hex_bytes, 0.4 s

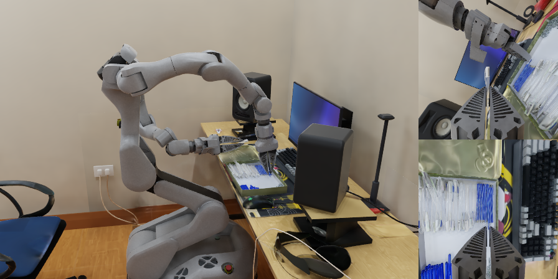R 281 785 1721, 15 99 3, 97 -16 19, 7. L 155 690 1844, 96 3 29, 11 90 -43, 8. Camera 823, 0 34 94, 100 0 0

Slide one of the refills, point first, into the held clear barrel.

7F87FF850800800800EFC800800800800800800FFF
